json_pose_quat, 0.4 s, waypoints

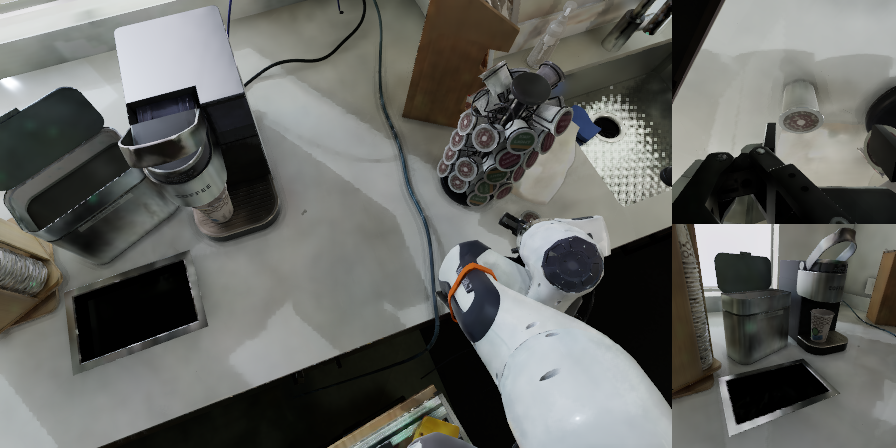R 283 -531 109, 24 -48 -85, 90 44 0, 70. Camera 226 -51 860, 32 -17 -93, -47 -88 0
{"arm": {"position": [0.283, -0.531, 0.109], "rotation": [0.237, 0.508, 0.815, -0.145], "gripper": 0.070}}

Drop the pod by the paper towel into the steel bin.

{"arm": {"position": [0.290, -0.558, 0.105], "rotation": [0.232, 0.499, 0.822, -0.147]}}
